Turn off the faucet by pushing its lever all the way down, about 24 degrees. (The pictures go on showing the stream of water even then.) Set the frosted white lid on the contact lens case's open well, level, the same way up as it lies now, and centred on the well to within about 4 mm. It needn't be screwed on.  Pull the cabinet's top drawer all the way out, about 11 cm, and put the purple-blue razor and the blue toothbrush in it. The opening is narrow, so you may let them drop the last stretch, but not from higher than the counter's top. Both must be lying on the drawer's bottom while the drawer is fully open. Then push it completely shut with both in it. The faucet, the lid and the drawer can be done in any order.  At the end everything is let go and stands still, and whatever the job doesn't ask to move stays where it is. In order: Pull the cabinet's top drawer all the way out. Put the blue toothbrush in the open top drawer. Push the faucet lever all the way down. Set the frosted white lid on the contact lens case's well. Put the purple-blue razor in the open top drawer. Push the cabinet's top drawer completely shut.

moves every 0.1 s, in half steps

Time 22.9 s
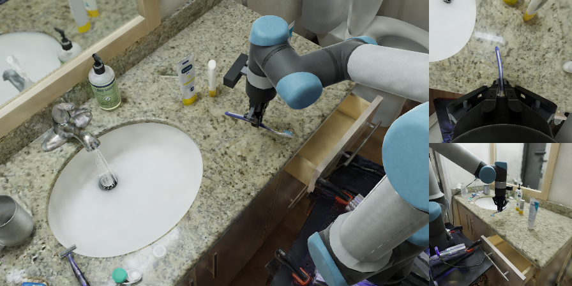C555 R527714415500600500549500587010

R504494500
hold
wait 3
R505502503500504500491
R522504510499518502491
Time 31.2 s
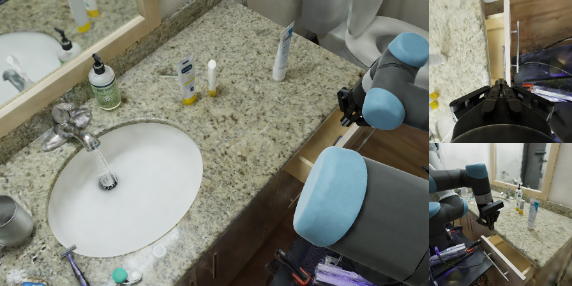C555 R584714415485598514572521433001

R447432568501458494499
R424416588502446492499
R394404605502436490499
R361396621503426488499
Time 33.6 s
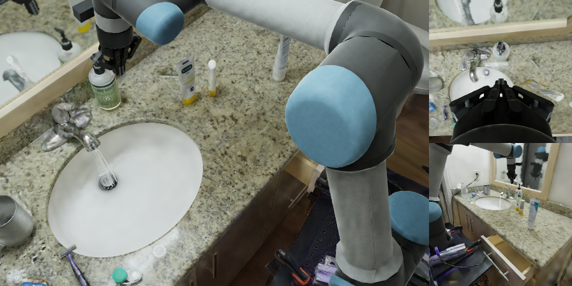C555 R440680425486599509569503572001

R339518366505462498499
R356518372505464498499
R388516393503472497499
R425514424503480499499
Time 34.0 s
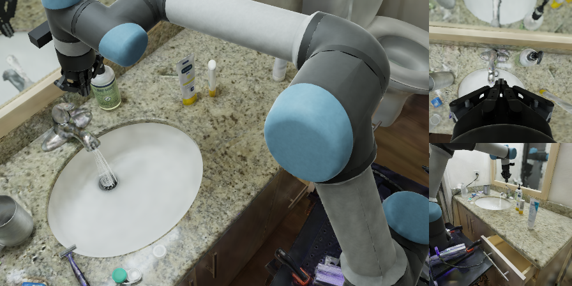C555 R423682410485598509558501582001

R457510454501488498499
R477508474501494498499
R489506486
R495504491
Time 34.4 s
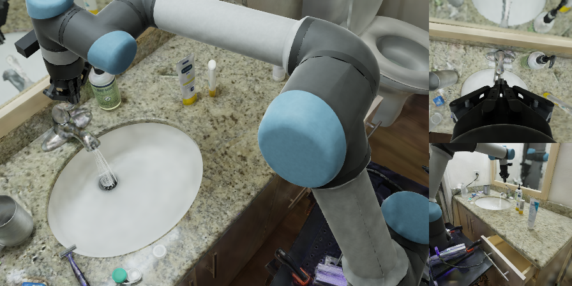C555 R419682406485598509555500584001

R498504495
R500504496
hold
hold
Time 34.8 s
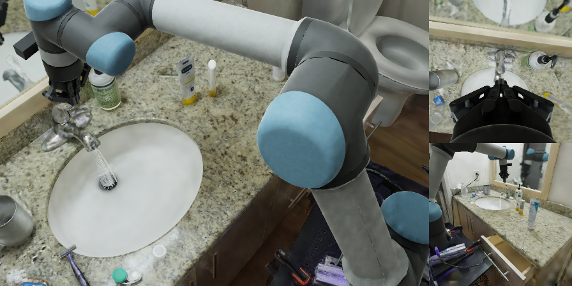C555 R419683406486599509555500584001

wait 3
R492506507
R483512512
R475516517
R468520521
R465522523
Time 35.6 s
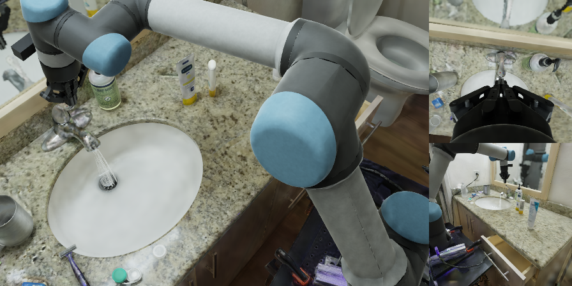C555 R417685407486599509555500584001

R464522525
R469520523
R483520514
R498518504
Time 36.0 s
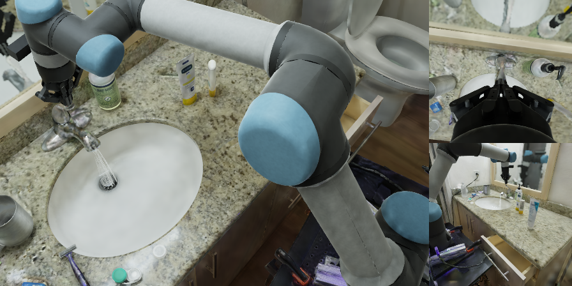C555 R413688409486599509555500584001

R511520496
R520522490
R526524488
R527526484
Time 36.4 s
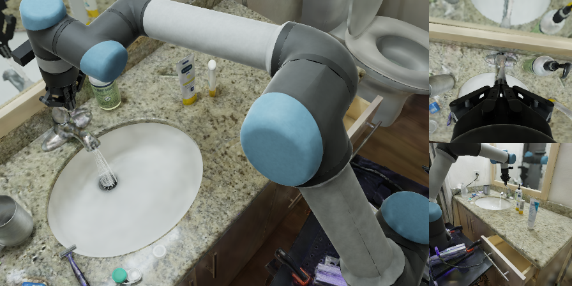C555 R415691408486599509555500584001

R527528484
R527530484
R526530486
R524530487
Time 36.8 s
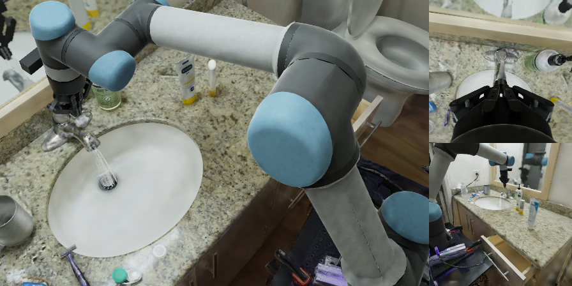C555 R418695406486599509555500584001

R520528490
R518526491
R514522493
R511518494
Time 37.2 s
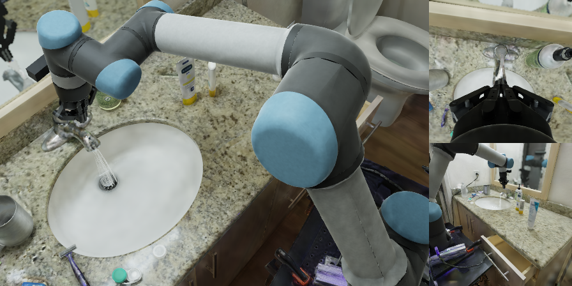C555 R420698405486599509555500584001

R509512495
R508512497
R508512497
R506512496
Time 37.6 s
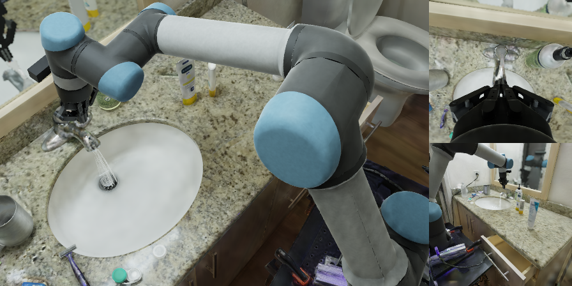C555 R420698405485598510555500584001

R506492496
R506472496
R523442475498500499540
R534412454498500499540
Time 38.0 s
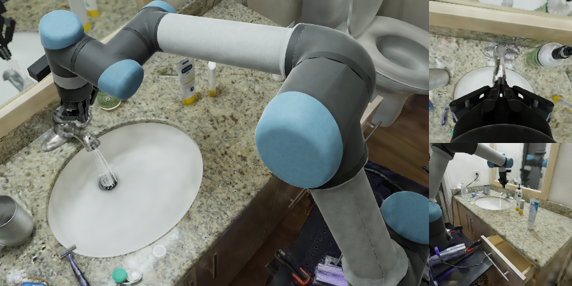C555 R421696404486599509555500584001

R532420455500500500540
R526438463500500500540
R517462477500500500532
R510478487500500500517
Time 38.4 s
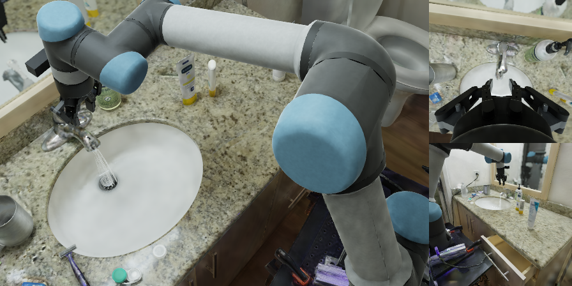C555 R424689400486599509555500584042

R505486494499500502507
R503490497499500502506
R501494498
hold
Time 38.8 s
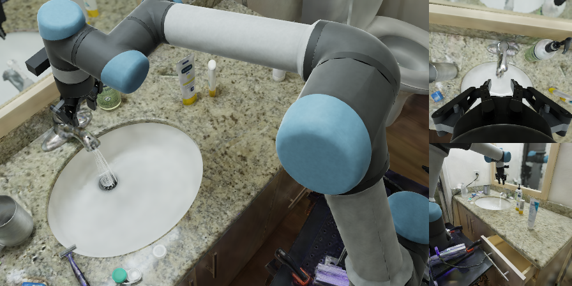C555 R425687399486599509555500584048

hold
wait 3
R503504495501496498500
R510512474502486496500
R521522439503470495500
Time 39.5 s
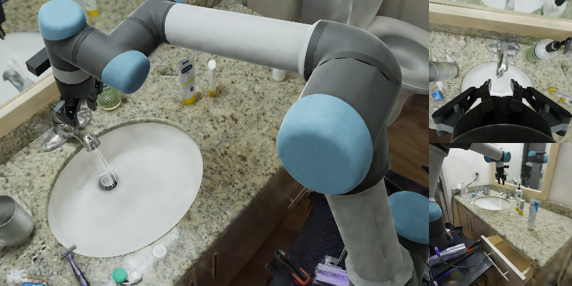C555 R425688398486599509553500585048

R537536400502452490500
R557550363503434488500
R575562332502416486500
R597572309503404484500
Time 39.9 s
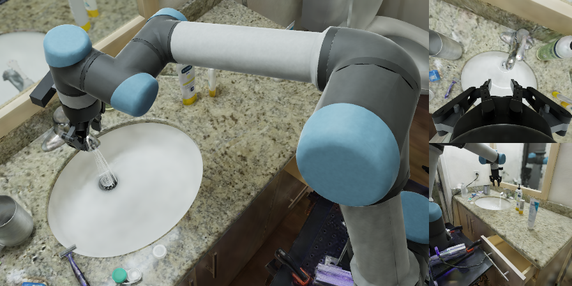C555 R431693383488599506531498595048

R617580294501394483500
R635586289501388483500
R609566337500414487500
R619568343500414487500
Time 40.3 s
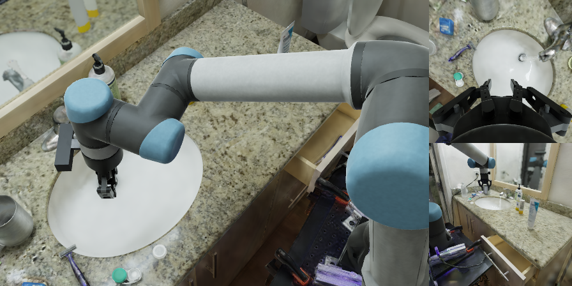C555 R445702360493600503488497599048

R623566352500416487500
R632568354499414488500
R632566363499418488500
R618558383498428490500
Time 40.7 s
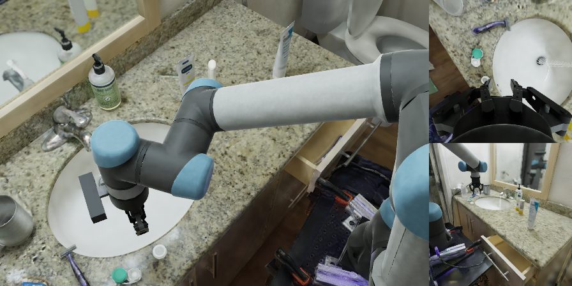C555 R460710343498600501456498590048

R593544413499446493500
R562530443500464496500
R537516467499478497500
R519508482501488498500
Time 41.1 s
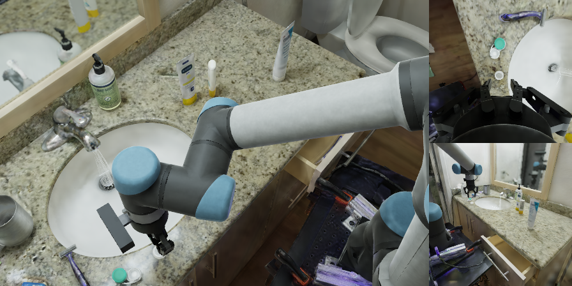C555 R469715335500600500440500580048

R509504491500494500500
R504502495
hold
hold
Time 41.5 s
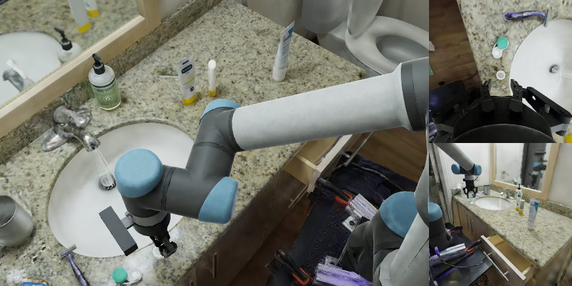C555 R470715334500600500439500579048

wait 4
R498512499500494500500
R496524498500488500500
R496536498501484498500
R496544498501480498500
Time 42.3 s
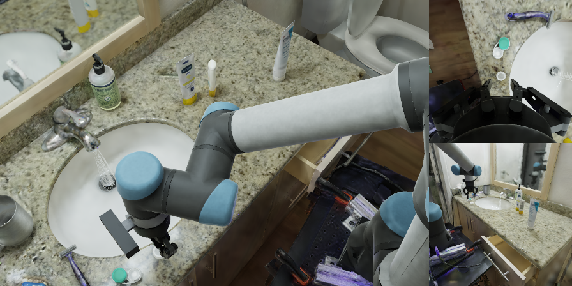C555 R469717334499600500436500577048

R496540498501482498500
R498542499501488498500
R500544500498492499500
R500544500
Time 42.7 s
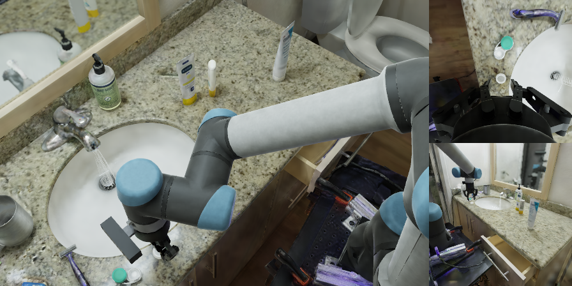C555 R469721333500600500431500573048

R500542500
R502538501
R502530501
R501524503
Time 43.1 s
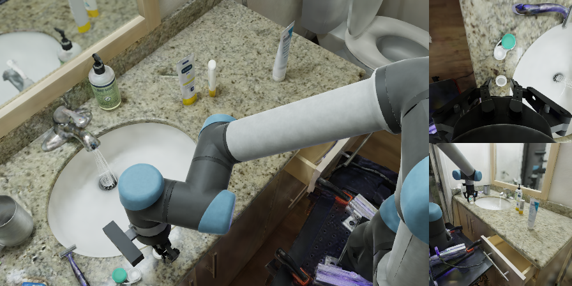C555 R469725333500600500431500572048

R501518503
R501514503
R501510503
R502508501
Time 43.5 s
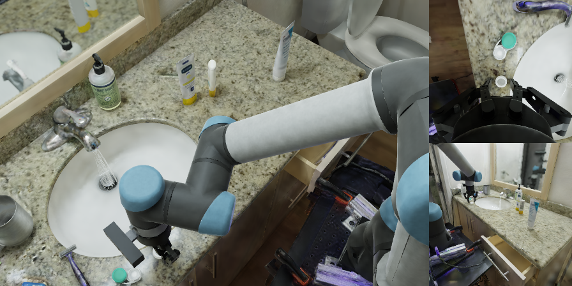C555 R469727333500600500431500572048

R500506500
R500506500
R499504502
R499504502
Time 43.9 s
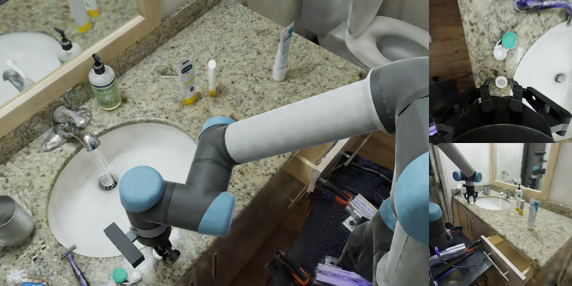C555 R469727333500600499431500572048

R499502502500500500460
R499500502500500500460
R500498500502500501460
hold
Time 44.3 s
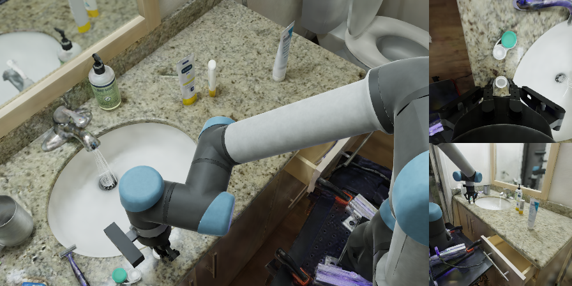C555 R469728333500600499431501572030

R500498500502500501468
R500498500500500500472
R501498498500500500472
R501498498500500500472
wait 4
R500490500
R500480500
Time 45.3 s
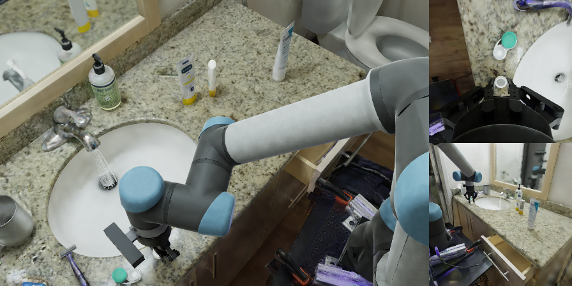C555 R469727333500600500431500572029

R493452490
R484424477
R485432480
R486446483
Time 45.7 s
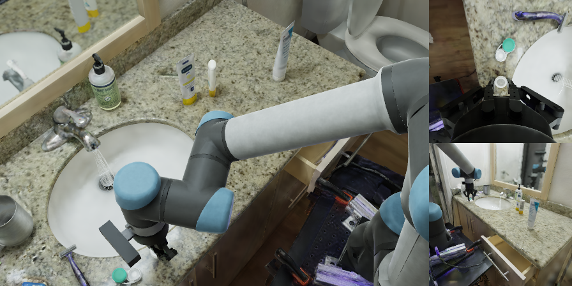C555 R469722332500600500431500572029

R492466490
R494482495
R496490498
R496494500
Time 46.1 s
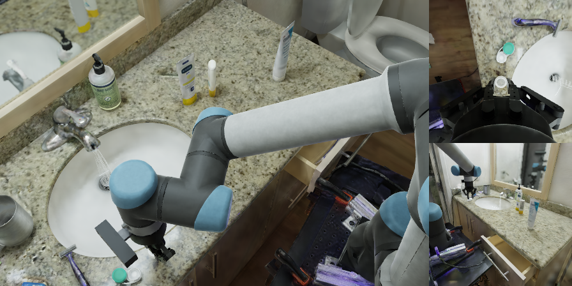C555 R468718330500600500431500572029

R497496501
hold
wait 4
R498502499500504500490
R494500493500514500490
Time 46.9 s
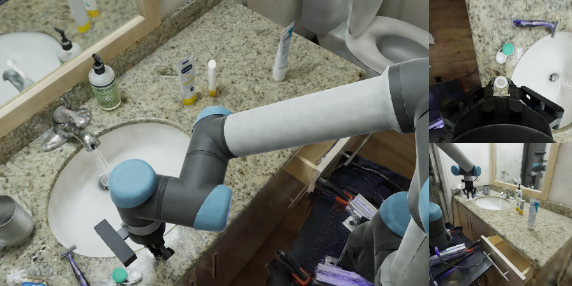C555 R467717330500600500431500572029

R490498484500530500490
R485496475500546500490
R480496467501562498490
R478496461501572498490
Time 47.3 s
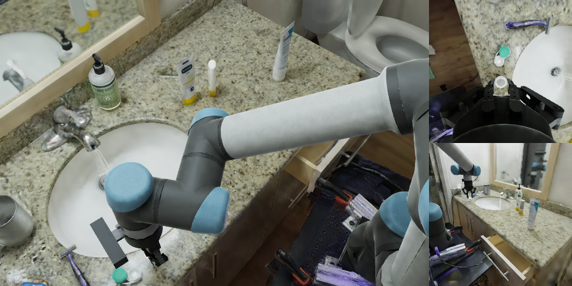C555 R466716328500600500444500583029

R475496458499576497490
R477496459498574499490
R480496462498566499490
R485498471500552500490
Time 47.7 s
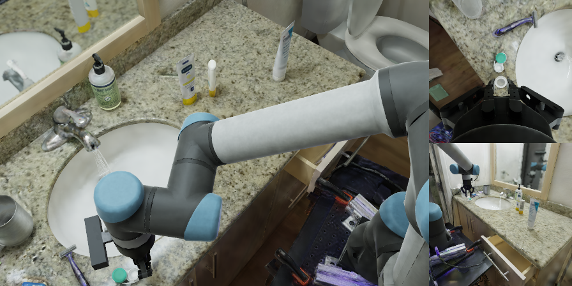C555 R463715324500600500469500595029

R490500480500534500490
R495502487501520498490
R497502492501510498490
R500504496
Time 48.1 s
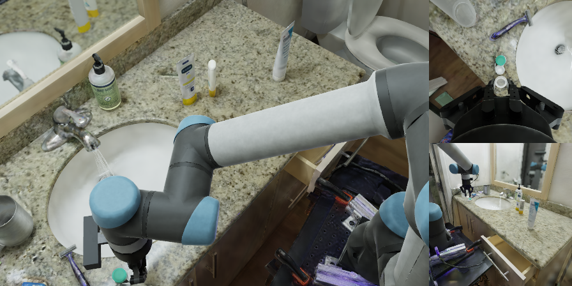C555 R462715322499600500483500599029

R501504498
R501504498
hold
hold
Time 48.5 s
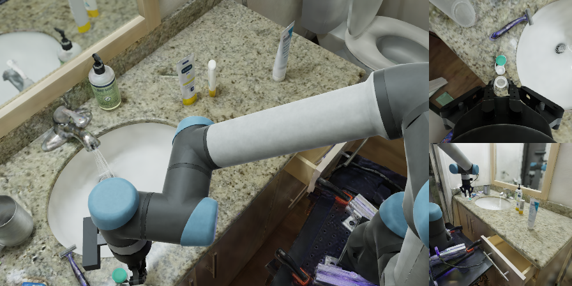C555 R462715321500600500484500599029

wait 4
R492508498
R482516496
R480520495
R474524495
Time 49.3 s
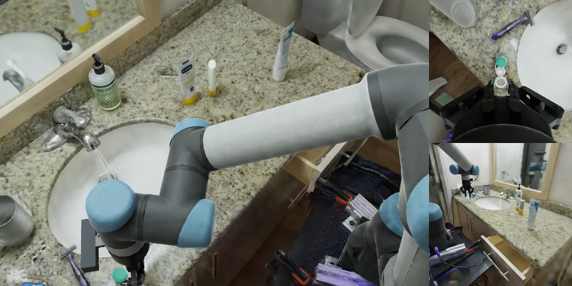C555 R460717321500600500483500599029

R470528493
R472526494
R478526494
R485526495
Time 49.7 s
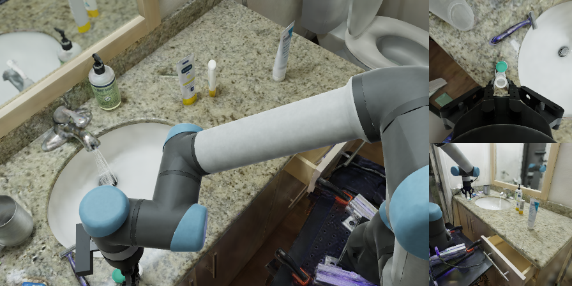C555 R458720320500600500483500599029

R490524498
R495522497
R496518498
R500514500
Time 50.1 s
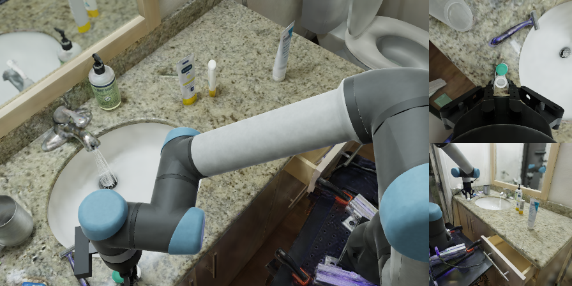C555 R456723320500600500483500599029

R501512498
R503510499
R503508499
R503506499
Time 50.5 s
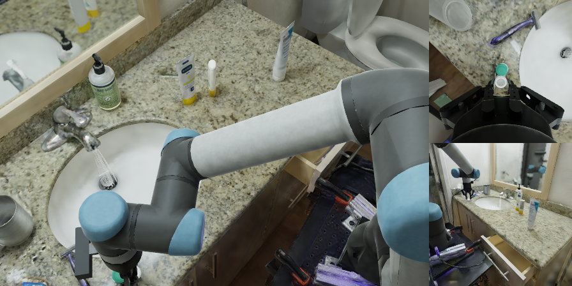C555 R456723320500600500483500599029

R503504499498502499518
R503504499498502499518
R502504501498500499518
R500502500500500500518
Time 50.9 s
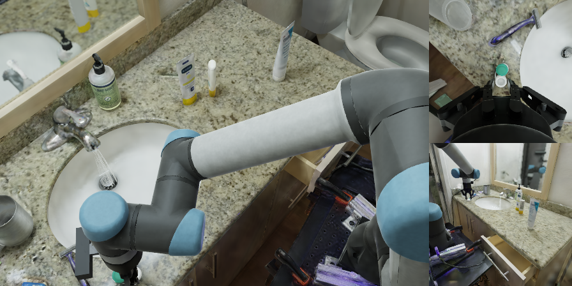C555 R457724320500600500484500599041

R500502500500500500512
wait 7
R500484500
R500468500
R473438501
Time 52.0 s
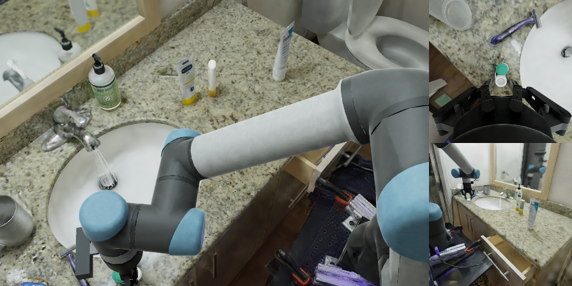C555 R457723320501600500484500599047

R446412503
R446422502
R457440502
R473464501
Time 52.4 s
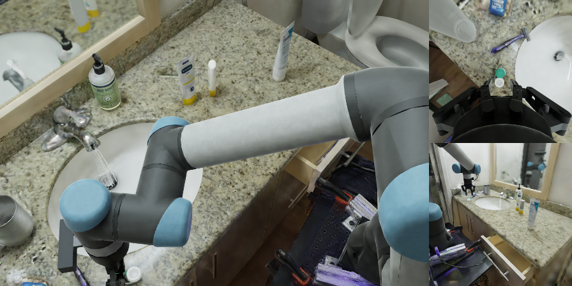C555 R452715320500600500484500599047

R487480500
R494490499
R496494498
hold
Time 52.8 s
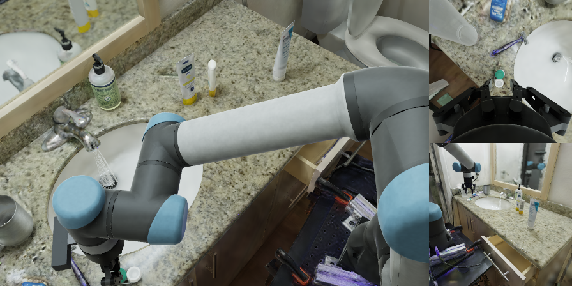C555 R450713320500600500484500599047

hold
hold
R502504501
R502504501
R502504501
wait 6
R497498501500502500500
R493498501500508500500
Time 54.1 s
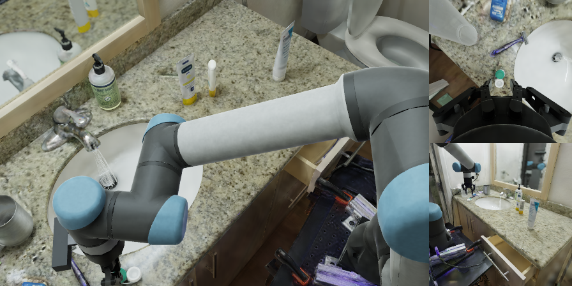C555 R450713320500600500484500599047

R486498502500520500500
R475498502500532500500
R466498502500544500500
R457498502500556500500
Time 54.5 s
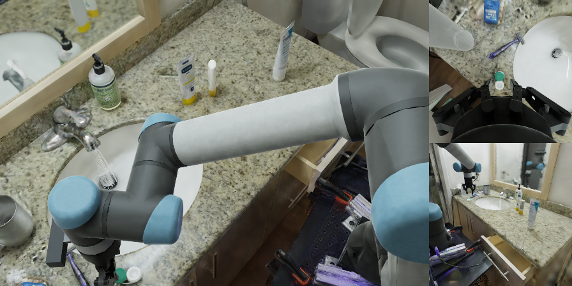C555 R448713321500600500495500600047

R448498502500566500500
R442500502500574500500
R438500500500580500500
R436502501500584500500
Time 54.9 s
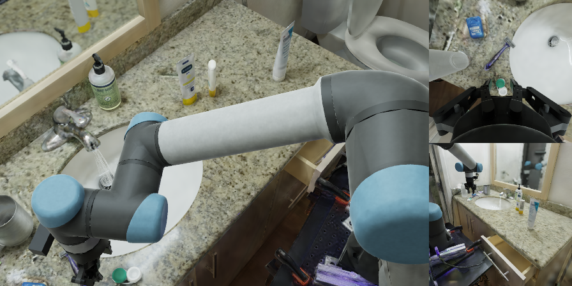C555 R441713321500600500525500597047

R436502499500586500500
R436502499500586500500
R439502498500584500500
R444502498500580500500
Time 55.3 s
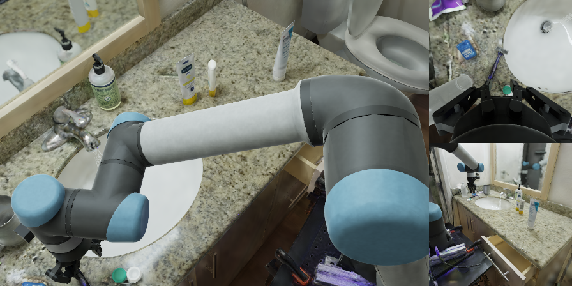C555 R434714322501600500557500582047

R448504498500572500500
R454504499500562500500
R461502498499550502500
R472502498499536502500
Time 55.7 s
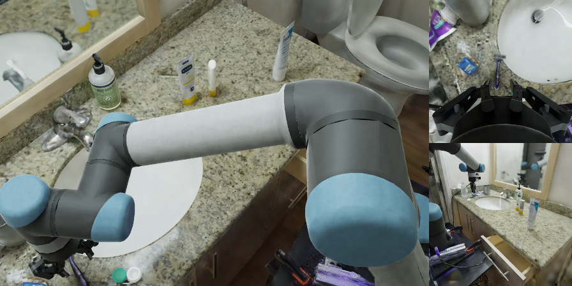C555 R428715322500600500577500564047

R482500496499524502500
R488498497500514500500
R493498497500508500500
R495496496
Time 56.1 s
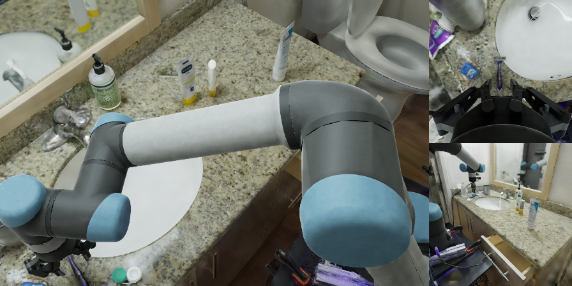C555 R427715322500600500582500558047

R497498497
R497498497
hold
hold
